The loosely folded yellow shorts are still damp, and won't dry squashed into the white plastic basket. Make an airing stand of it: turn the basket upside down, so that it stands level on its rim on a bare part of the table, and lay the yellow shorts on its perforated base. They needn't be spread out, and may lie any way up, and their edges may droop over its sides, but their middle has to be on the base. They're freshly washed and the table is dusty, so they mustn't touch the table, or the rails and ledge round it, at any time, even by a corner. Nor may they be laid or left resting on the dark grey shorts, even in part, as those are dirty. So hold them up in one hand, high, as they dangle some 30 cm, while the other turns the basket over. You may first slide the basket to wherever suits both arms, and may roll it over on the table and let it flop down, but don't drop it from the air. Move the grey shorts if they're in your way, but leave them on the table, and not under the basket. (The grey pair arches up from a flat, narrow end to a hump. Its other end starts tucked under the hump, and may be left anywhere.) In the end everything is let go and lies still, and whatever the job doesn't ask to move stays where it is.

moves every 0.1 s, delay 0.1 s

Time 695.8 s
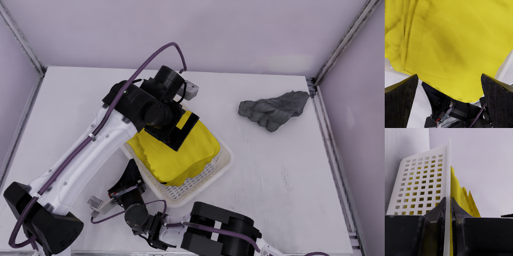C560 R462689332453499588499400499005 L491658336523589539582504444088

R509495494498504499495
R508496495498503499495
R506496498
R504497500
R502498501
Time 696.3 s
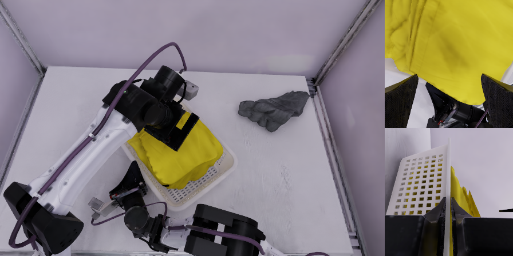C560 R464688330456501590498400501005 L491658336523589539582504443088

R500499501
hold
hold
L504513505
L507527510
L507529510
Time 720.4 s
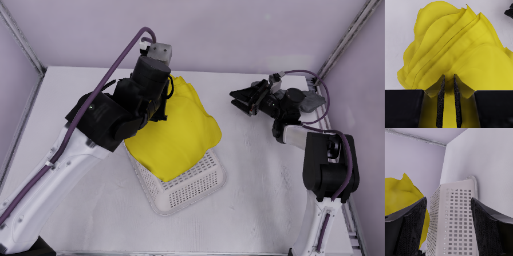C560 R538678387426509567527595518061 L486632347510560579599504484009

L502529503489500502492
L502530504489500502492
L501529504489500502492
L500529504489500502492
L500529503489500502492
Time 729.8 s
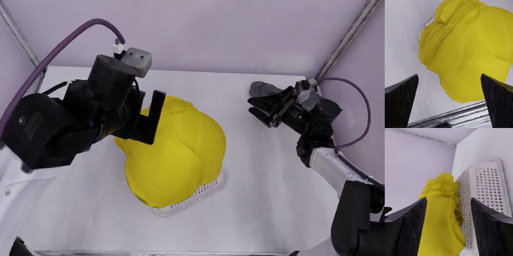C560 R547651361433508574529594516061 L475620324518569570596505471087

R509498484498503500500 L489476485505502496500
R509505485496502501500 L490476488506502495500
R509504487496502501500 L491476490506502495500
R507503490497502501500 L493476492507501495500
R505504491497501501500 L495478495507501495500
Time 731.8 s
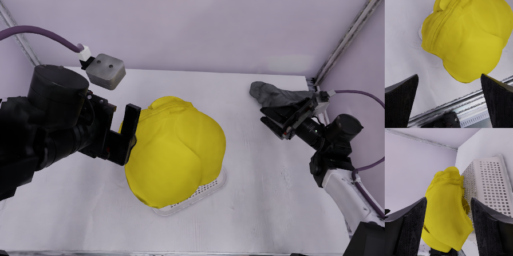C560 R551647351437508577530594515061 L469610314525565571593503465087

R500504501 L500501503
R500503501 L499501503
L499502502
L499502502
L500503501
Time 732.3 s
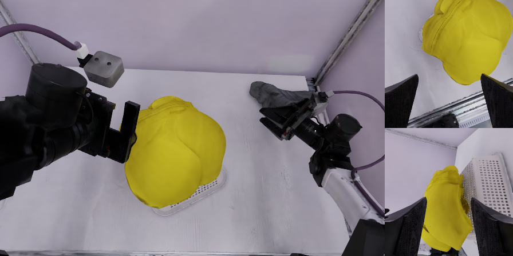C560 R551648351436509577529595513061 L469609315525565572594502466087

L501503501
L500502500
hold
hold
L499501498
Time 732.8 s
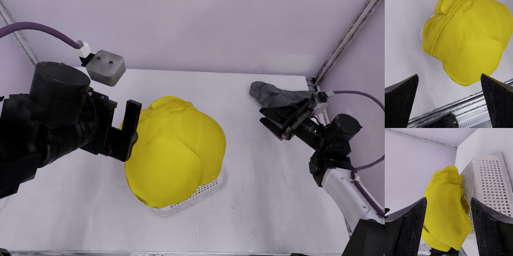C560 R551648351436509577529595513061 L469610315524565572594503466087

L499502498
L499501498
L499501498
L499501498
hold
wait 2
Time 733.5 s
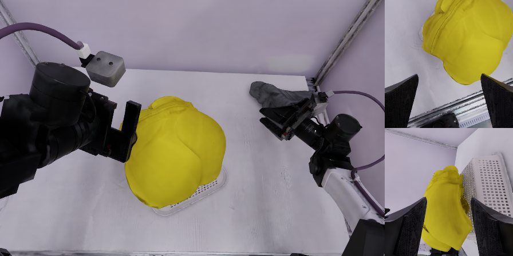C560 R551648351436509577529595513061 L469610315524566572594503466087

hold
hold
hold
hold
hold
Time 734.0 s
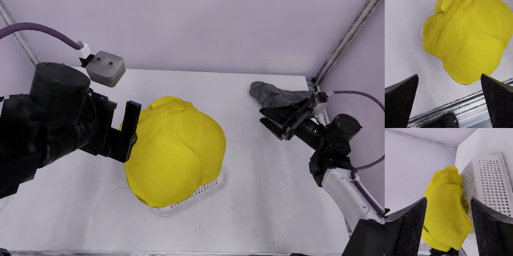C560 R551648351436509577529595513061 L469610315524566572594503466087

hold
hold
hold
hold
hold
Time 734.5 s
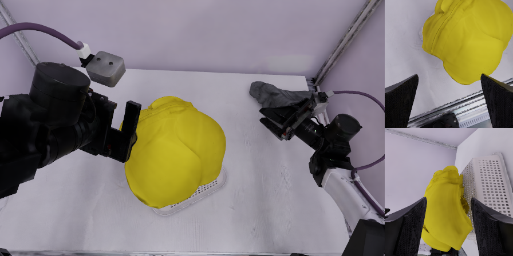C560 R551648351436509577529595513061 L469610315524566572594503466087

done
